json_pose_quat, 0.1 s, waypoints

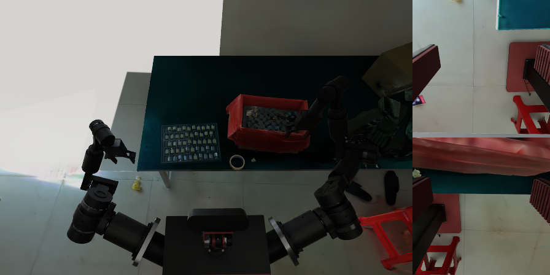R 452 -437 240, 2 0 -100, -1 -100 0, 86. L 367 457 129, -2 -3 -100, -2 -100 3, 86. Camera -127 37 1301, 48 -1 -88, -1 -100 1
{"right": {"position": [0.452, -0.437, 0.240], "rotation": [0.002, -1.000, 0.006, -0.009], "gripper": 0.086}, "left": {"position": [0.367, 0.457, 0.129], "rotation": [0.014, 1.000, -0.008, -0.011], "gripper": 0.086}}

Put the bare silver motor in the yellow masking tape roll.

{"left": {"position": [0.380, 0.436, 0.127], "rotation": [0.023, 0.998, -0.065, -0.006]}}
